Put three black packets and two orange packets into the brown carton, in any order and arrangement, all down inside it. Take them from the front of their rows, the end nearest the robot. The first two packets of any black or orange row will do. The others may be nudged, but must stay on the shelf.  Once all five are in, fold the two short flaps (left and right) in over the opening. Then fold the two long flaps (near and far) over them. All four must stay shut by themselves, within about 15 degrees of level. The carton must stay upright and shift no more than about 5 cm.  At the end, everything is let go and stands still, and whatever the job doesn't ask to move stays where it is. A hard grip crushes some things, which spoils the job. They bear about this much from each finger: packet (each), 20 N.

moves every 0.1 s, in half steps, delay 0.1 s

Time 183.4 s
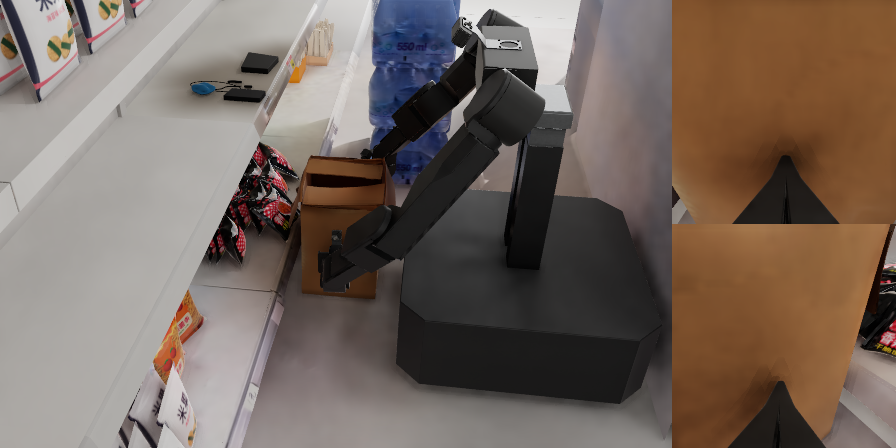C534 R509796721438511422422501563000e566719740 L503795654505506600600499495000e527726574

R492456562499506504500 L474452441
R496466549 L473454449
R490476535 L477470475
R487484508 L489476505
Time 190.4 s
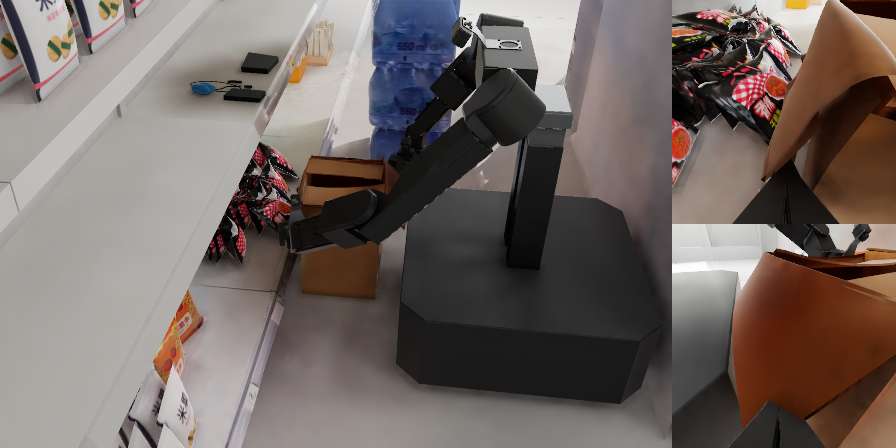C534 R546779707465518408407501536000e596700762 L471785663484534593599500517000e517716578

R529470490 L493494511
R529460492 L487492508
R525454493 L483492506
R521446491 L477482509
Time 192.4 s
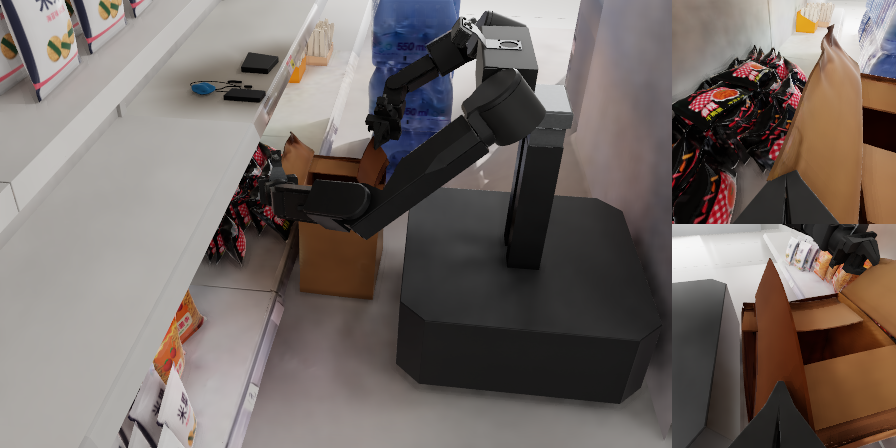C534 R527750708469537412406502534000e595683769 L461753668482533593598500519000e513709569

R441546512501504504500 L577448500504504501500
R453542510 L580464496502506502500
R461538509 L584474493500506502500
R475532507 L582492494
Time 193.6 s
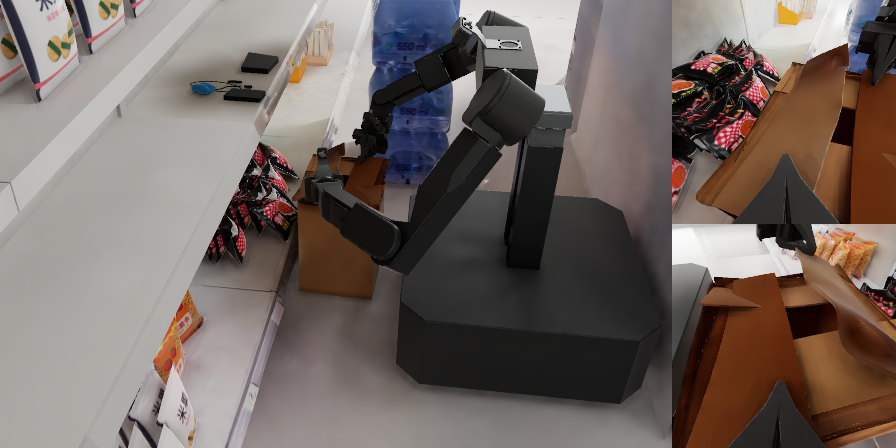C534 R518762709468538413406501535000e588694764 L490754668484536592599500517000e529722554

L514522486
L508522487
L510528487
L512530486
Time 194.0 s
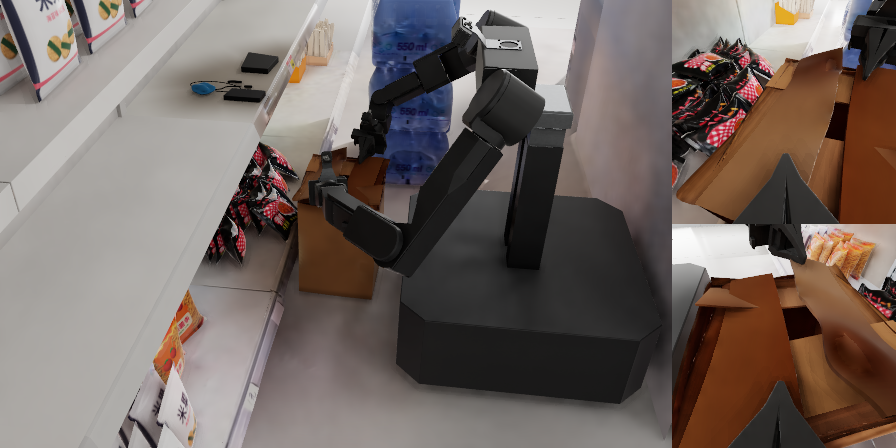C534 R517762710468538413406501535000e587694764 L492756668485535592599500516000e530723554

L508528485
L506528487
L506530487
L506530487
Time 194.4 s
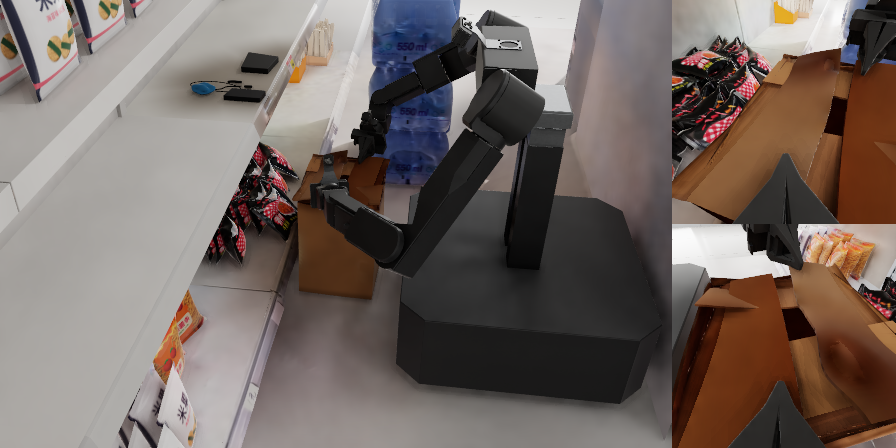C534 R517762709468538413406501535000e587694764 L493758667485535592599501516000e531724554

L509524489
L507518491
L507514493
L507514493
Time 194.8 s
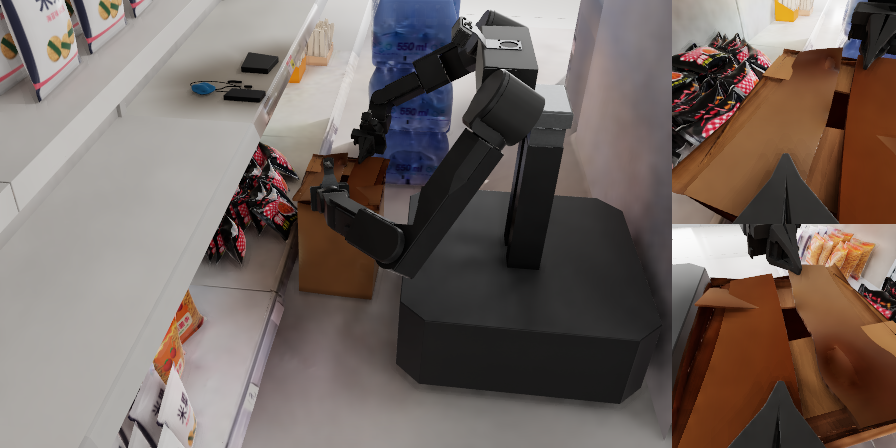C534 R517762709468538413406501535000e587694764 L493760667484536592599500516000e531724554

L505514491
L507514491
L505512493
L501508494
L497504492
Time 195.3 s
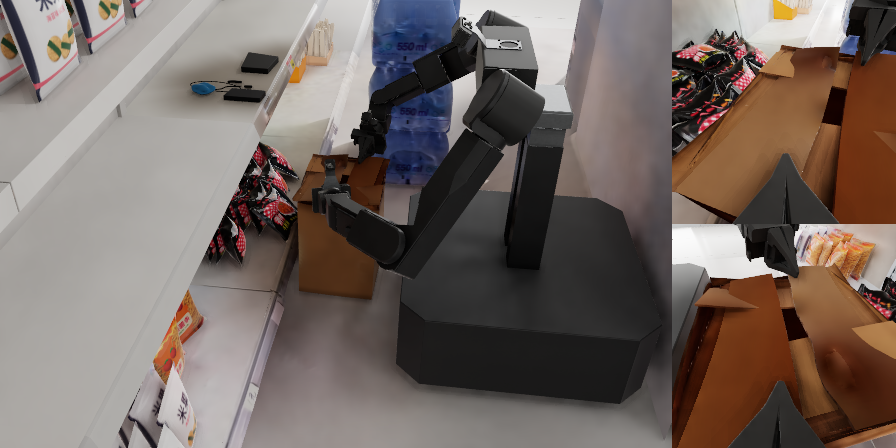C534 R517762709468538413406501535000e587694764 L494761667485536592599500516000e532725554

L497502492
L497502494
hold
hold
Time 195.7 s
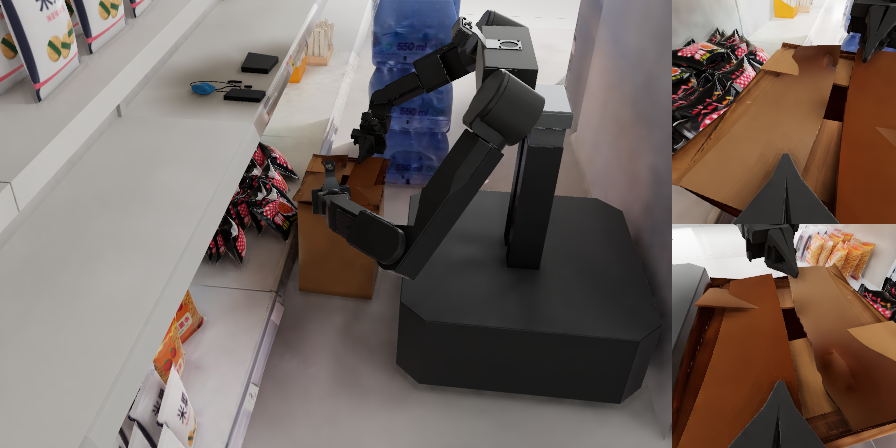C534 R517762709467538413406501535000e587694764 L494762666485537592599500516000e532724554

hold
R503472520500500500540 L497470480500500500540
R505444542500500500540 L495442458500500500540
R503422572502502504540 L492416435502500502540
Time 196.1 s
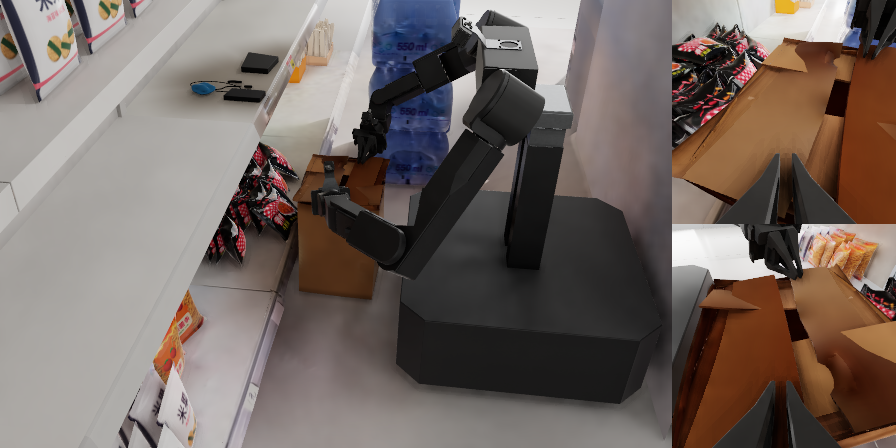C534 R518759711469537412406503534029e588691765 L494761661485540590598499517029e532723549

R505414588505502505531 L491402431506502503531
R504416592502502504518 L493398426507502505518
R506422596502500504507 L487400417505502507508
R502426611504504503500 L487400413505502507500
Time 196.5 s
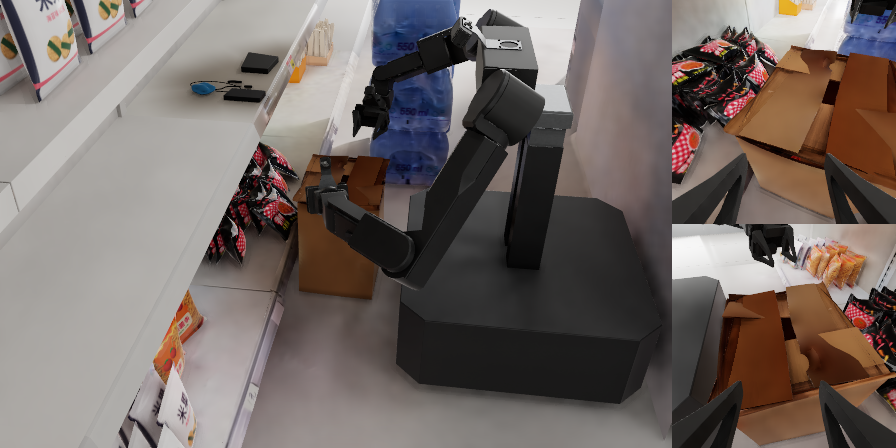C534 R520744727471536411405502532059e591680769 L492747644485539591598498518060e535715534

R503424617504506501500 L487402411505502505500
R498450577504506501500 L494430452505502505500
R494478535504506503500 L497458490503502506500e505492489
R501496508 L506476517504504503500
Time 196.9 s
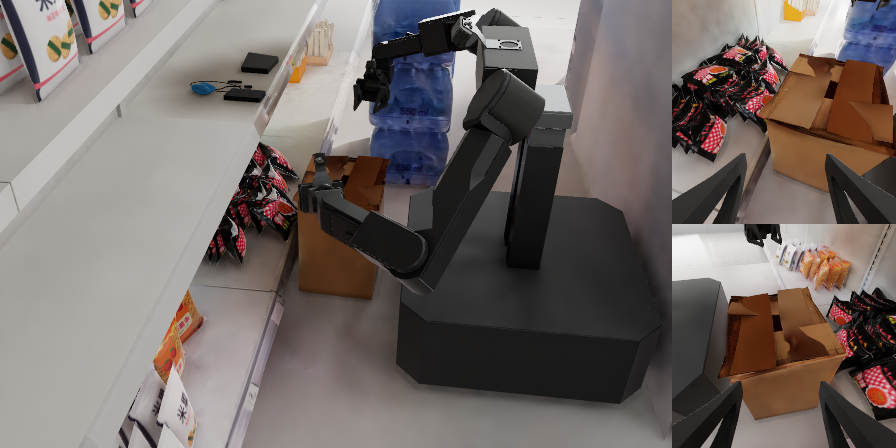C534 R520735741468538413406501534059e592674770 L489738630483541590598499519060e537707523

R504498503 L507474523508504503500
R504500501 L513482523506504501500
R504500501 L513484523506504501500
L510486519506504501500
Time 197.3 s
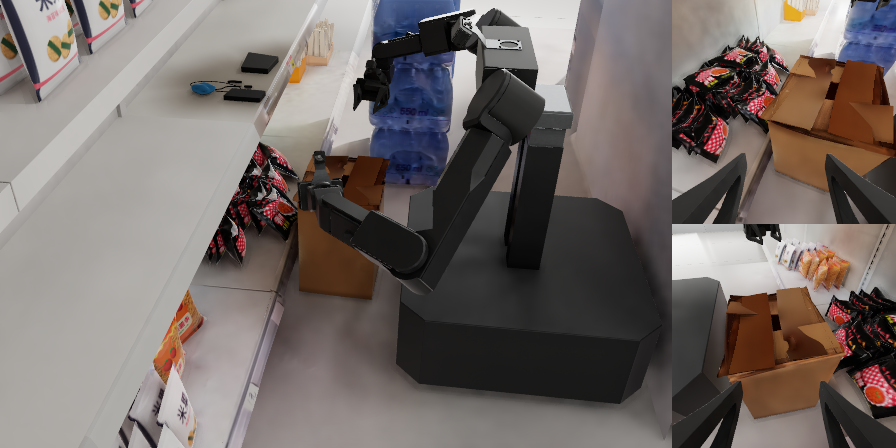C534 R520735741468538413406500535059e592674770 L489736631483539590598500518060e537707523

L505492509
L500496502
hold
hold
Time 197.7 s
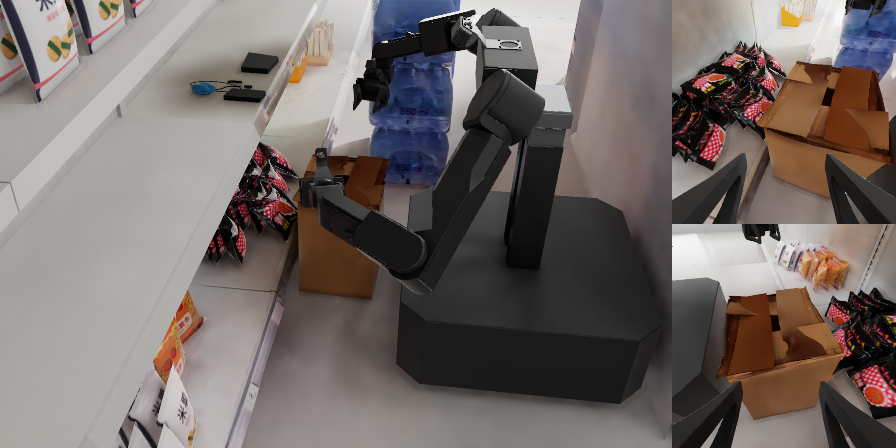C534 R520735741468537413406500535059e593674770 L490735633484538591598500517060e537708524

hold
hold
hold
hold
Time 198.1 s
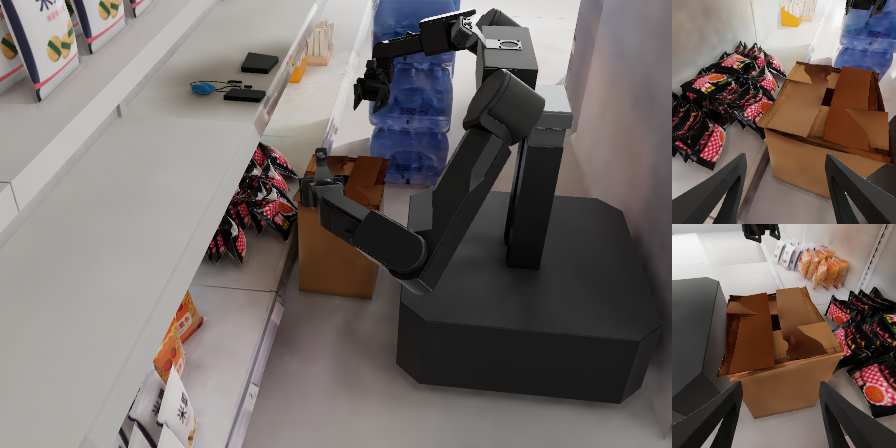C534 R520735741468538413406500535059e593673770 L490735633484537591599500517060e537708524

hold
hold
hold
hold
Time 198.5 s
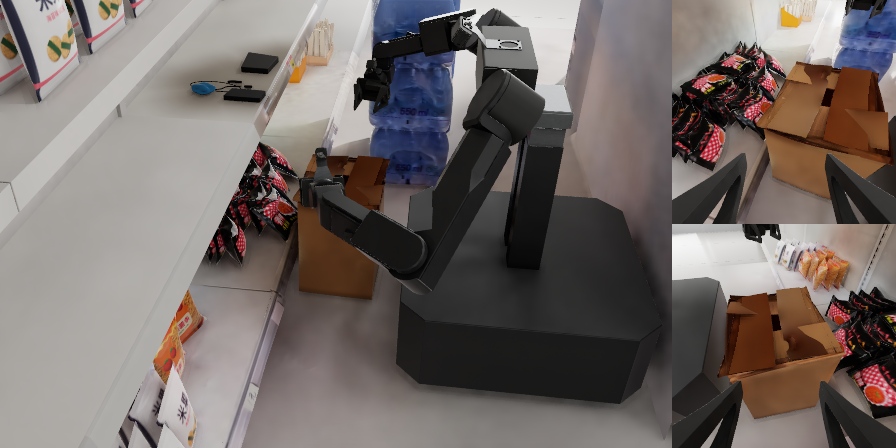C534 R520735741468538413406500535059e593673770 L490735633484537591599500517060e537708524

hold
hold
hold
hold
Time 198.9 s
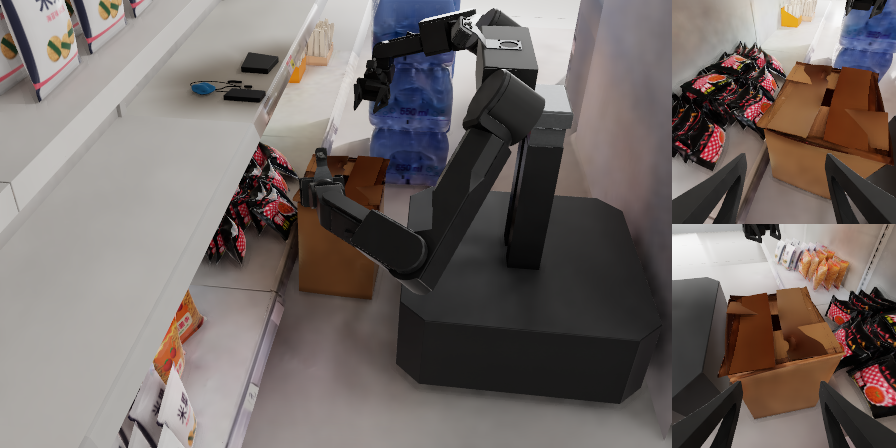C534 R520735741468538413406500535059e593673770 L490735633484537591599500517060e537708524

hold
hold
hold
hold
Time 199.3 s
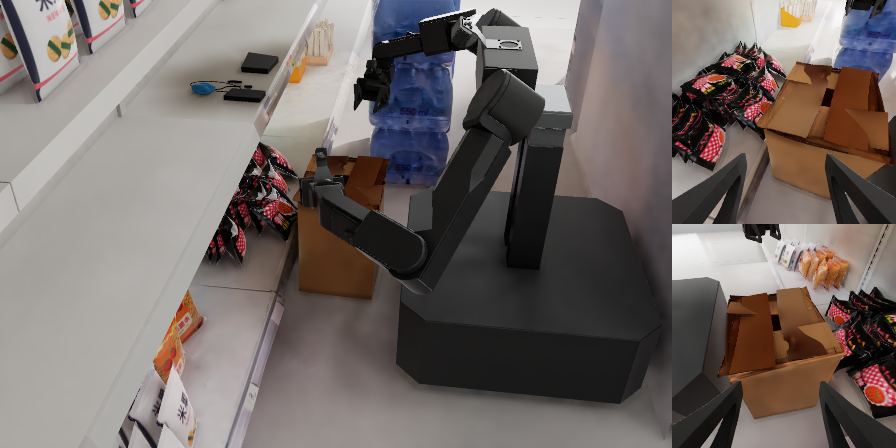C534 R520735741468538413406500535059e593673770 L490735633484537591599500517060e537708524

done
